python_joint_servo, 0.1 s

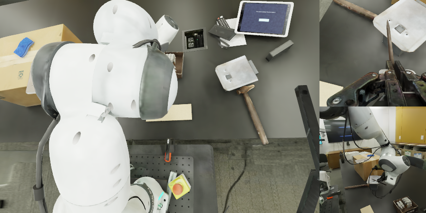R joints -20 41 16 -109 37 124 41, 547 103 194, -19 67 -72, 97 26 -1, 10. Camera 147 -203 954, 28 20 -94, 3 -98 -20
arm.servo_j([-0.343, 0.707, 0.287, -1.906, 0.650, 2.170, 0.712])
arm.gripper.move(0.010)

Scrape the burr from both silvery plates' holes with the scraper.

arm.servo_j([-0.270, 0.709, 0.279, -1.854, 0.606, 2.210, 0.792])
arm.gripper.move(0.000)
